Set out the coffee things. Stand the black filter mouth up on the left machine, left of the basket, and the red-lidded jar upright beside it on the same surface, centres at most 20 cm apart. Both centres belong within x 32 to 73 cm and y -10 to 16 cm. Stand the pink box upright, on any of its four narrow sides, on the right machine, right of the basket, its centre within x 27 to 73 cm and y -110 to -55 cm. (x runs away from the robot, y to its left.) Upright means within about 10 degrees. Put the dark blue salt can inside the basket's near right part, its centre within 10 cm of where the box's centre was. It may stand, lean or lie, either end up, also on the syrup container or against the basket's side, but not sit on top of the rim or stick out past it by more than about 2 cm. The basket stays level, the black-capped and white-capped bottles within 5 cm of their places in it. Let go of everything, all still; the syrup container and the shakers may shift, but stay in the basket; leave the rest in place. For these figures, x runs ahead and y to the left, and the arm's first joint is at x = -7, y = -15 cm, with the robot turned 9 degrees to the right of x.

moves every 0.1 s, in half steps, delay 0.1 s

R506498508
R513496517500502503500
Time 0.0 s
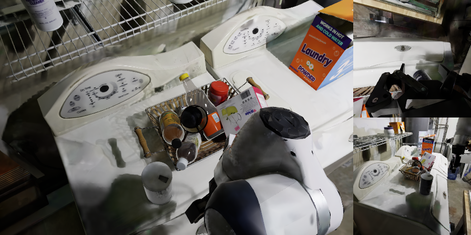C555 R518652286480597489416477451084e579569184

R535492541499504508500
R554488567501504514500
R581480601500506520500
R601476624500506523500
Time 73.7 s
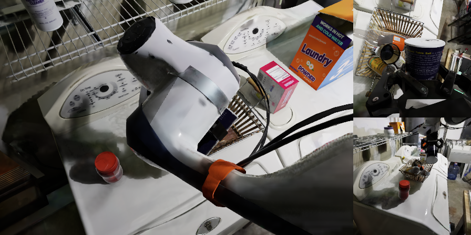C555 R522632334536593509561484422081e569559233

R565568609446522552490
R538550597467516533490
R538560605470514523490
R540576603466512521490
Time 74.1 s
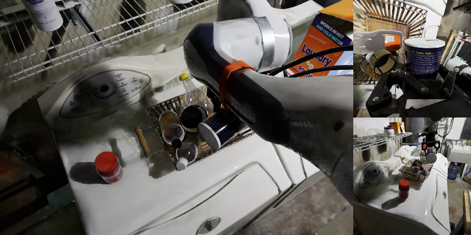C555 R536641344506597478558479421081e554562243

R544588602463512524490e378626691
R557598603463510524490
R543596575472508519490
R525584549481506515490
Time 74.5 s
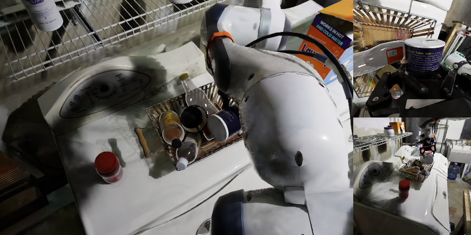C555 R544655354493592460556471422081e536574263

R500564523490504510490
R484544505497502510490
R478524502502504509490
R484518499505506506490
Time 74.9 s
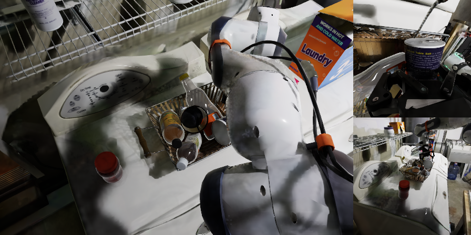C555 R548667356490588453557466425081e534584274

R488512501505506506490
R488510501505506506490
R490506500505506506490
R491506502505508506490
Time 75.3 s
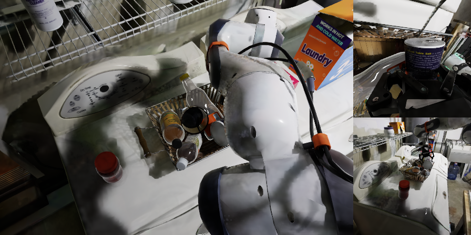C555 R547668356491588453558466426081e534584274

R493504501505508506514
R493502501505508506500
R493500501505506506500
R494498499504506505500
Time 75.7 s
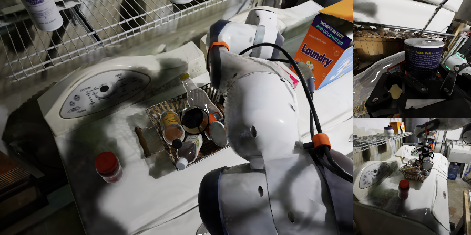C555 R547669356489588454557467425083e534584274

R494498499504504505500
R494500499502504503500
R494502499
R494504499
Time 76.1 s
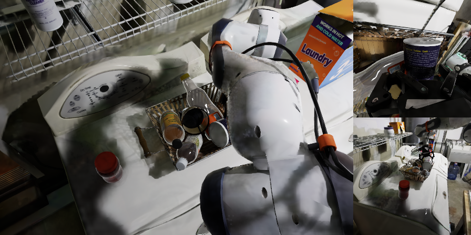C555 R547668356488588455557469424084e535583273

R494504499
R496502501
hold
hold
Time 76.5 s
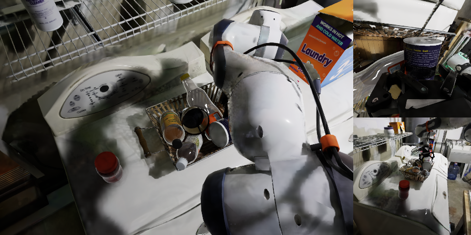C555 R547669356487588455557470424084e535582273

hold
hold
hold
hold
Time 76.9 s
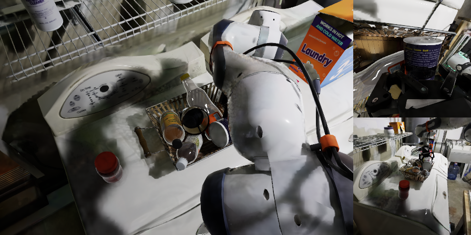C555 R546669356487588455557470423084e535582273

R502490506
R504480512
R504454525503502500500
R504430535
R493422531511506501500
R483424523521510501500
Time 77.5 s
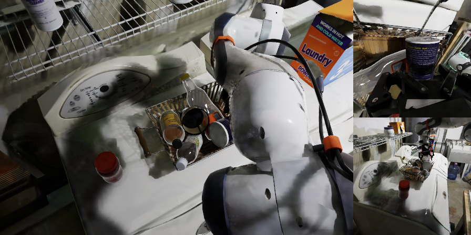C555 R546664359486590458555472422084e535581272

R458436508540518502500
R435444495555524503500
R416450474565528505500
R427468455546518507500
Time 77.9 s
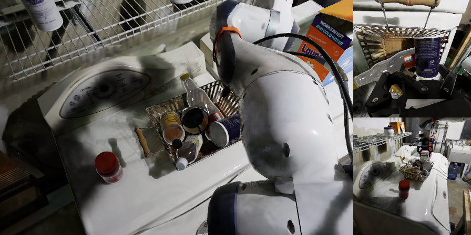C555 R543653366486597482546490412084e538573262

R423474443544516514500
R440484453532510515500
R425468459547514514482
R405450462562518515482
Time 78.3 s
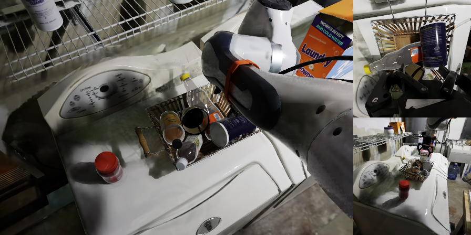C555 R534650363487599507536511407083e554561241

R392436465569518514470e656498394
R393428464567516514480e598500401
R427452478556514510483
R458484498545514503492
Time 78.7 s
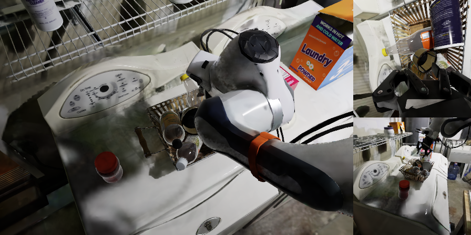C555 R517643359484591539524542412053e574560230

R487510513530510497494
R503524520519508495500
R513518523509504493500
R517510522507502492500
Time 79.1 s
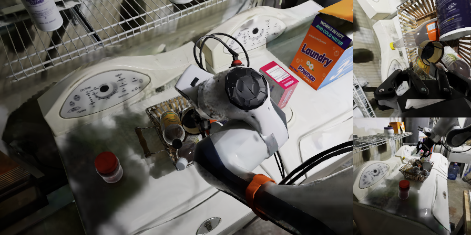C555 R511643358483583553517555419046e575559225

R517504522505500491500
R516502521504500489500
R516502518504500489500
R516502518504500489500
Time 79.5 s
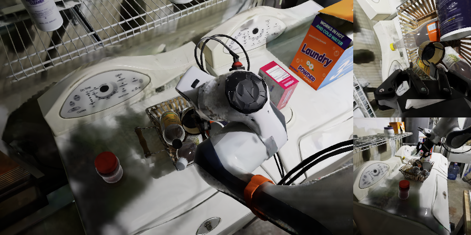C555 R512643359483582554516556419046e574559225

R512500516503500490500
R507498515502500493500
R501496512
R501496507
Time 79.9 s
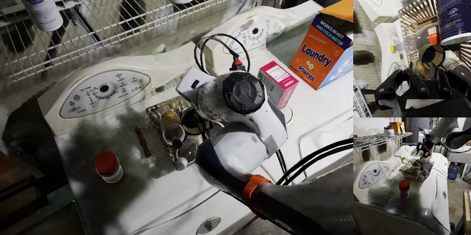C555 R513644360486582555519557420046e573559226

R501498504
hold
hold
hold
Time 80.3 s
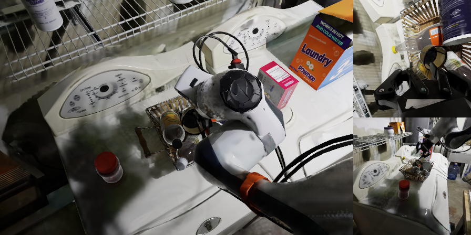C555 R513644361487582556519557420046e571559226

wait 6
R500508497504502502500
R502516499510504503500
R502534503521504507500
R498552507529506508500
R494568518525504509500
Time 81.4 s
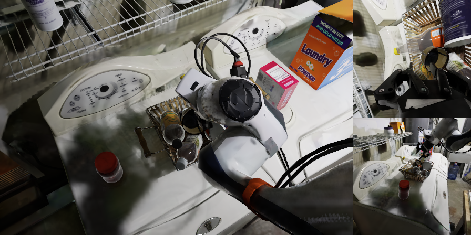C555 R514644362488578561517563424046e570559227

R488578527516502508500
R483566531505500506500
R480548533
R479524529
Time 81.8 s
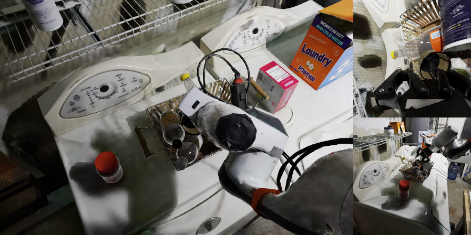C555 R515654364488573568514569429046e562558231

R480508520
R484500512504496505460
R489496506504496505460
R491498505502496503460
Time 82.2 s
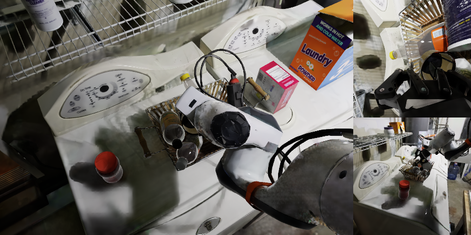C555 R514656367488573568513569429039e560559235

R491498502502496503466
R488498501502496503475
R488498501502496503484
R491500502501498502493
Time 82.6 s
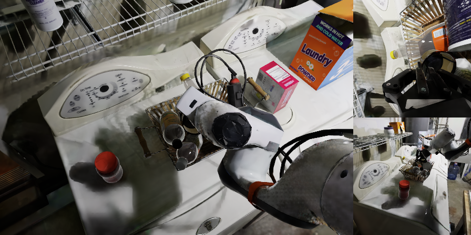C555 R514656367487572568514569429007e560559235

R494500502501500502494
R497492500500500500494
R499484498
R497460490496502501494
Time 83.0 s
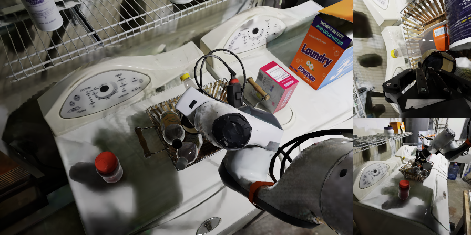C555 R513655367486571569513570430006e560559235

R496438478493504501494
R487424457484512502494
R480418435475518504494
R478428429471518505494
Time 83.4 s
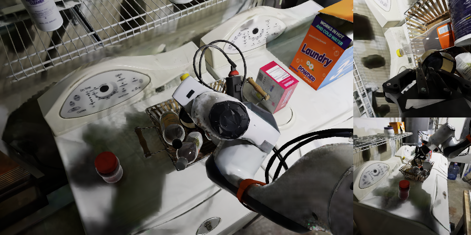C555 R511648367488573567508568427006e562558231

R478442429471516505494
R485466441475512504494
R492484453478508502494
R496498465483504501494
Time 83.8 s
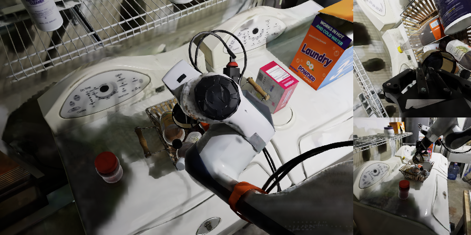C555 R507638361492579561499561421006e567558224

R499506473487500500494
R499508476489498499494
R499508476490498500494
R499508476490498500494
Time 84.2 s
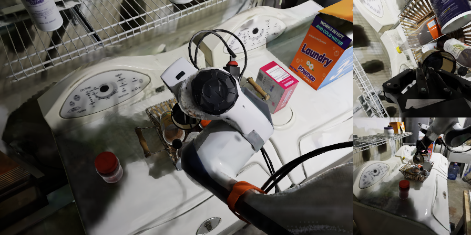C555 R507637360493580559497559419006e568558224

R499506476492498499494
R500504480493498498494
R501500484
R503500490
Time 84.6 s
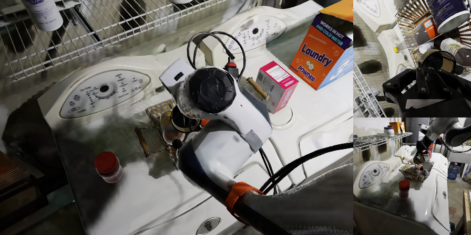C555 R507638358494582557498557418006e568558223

R504500495
R504502499
R502504499
R502506499
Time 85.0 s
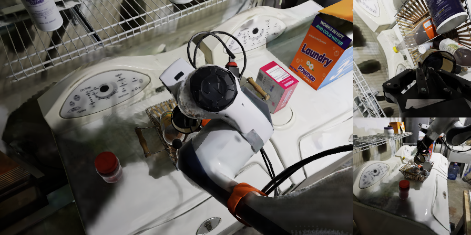C555 R507637357494583556498556417006e569558223

R499504498
hold
hold
hold
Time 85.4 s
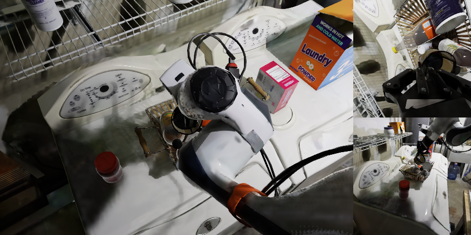C555 R507638357494583556498556417006e569558223

hold
R497490500
R495480496
R482466481495504504494
R472454464490510503494
R448456434475522504494
R427460410464534505494
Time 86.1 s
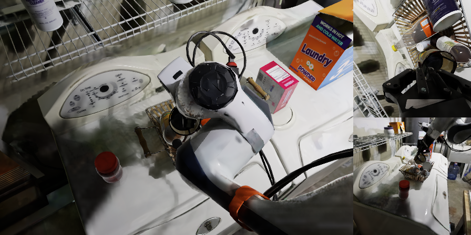C555 R505635353493585553496553415006e571558221

R406472388452546510494
R396482379446552509494
R391496377443556509494
R389508383442558507494
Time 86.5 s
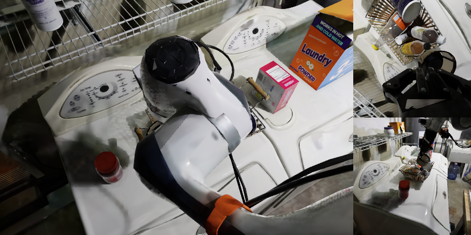C555 R492631334496595531476529407006e570558220

R393536395445556505494
R399560406451552502494
R414594425460544501494
R425620436468536497494
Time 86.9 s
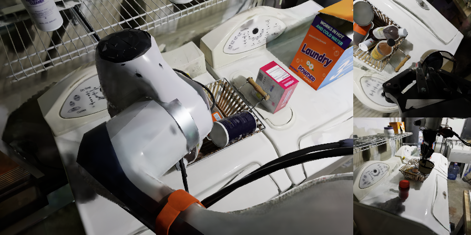C555 R477636314494600504453501412006e563558224

R442644451478528497494
R452660461485522497494
R460664468492518499494
R464662470493516498494
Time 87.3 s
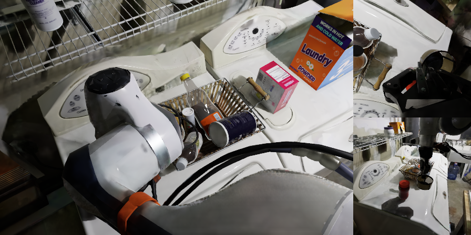C555 R468655305494599492444490418006e555558229

R470642478494514499494
R475626484497512500494
R484602495499510498494
R488584501500508500494
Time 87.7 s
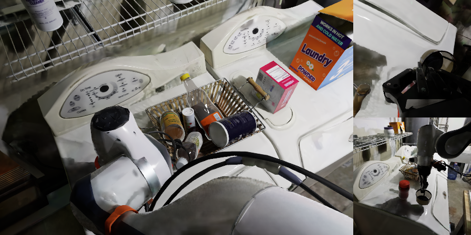C555 R465676300494599488440487421006e548560233

R492562506500506500494
R493546508
R493530508
R493520508
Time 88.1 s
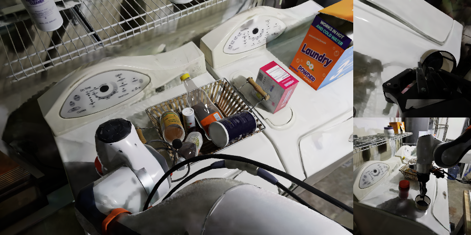C555 R464684300494599488439487422006e543561235

R493514508
R493512508
R495510506502502499528
R496506505502502499528
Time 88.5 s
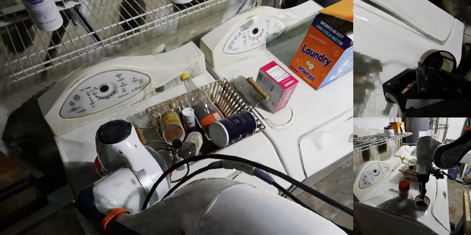C555 R464685300493599488438487422006e542561236

R499506506502502499527
R501504504502502499518
R502500506500502500510
R504498505
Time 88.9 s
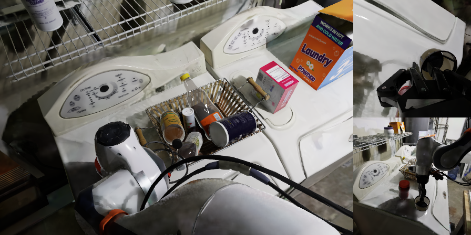C555 R463686300493599489439487422033e542561236

R502496503
hold
hold
hold
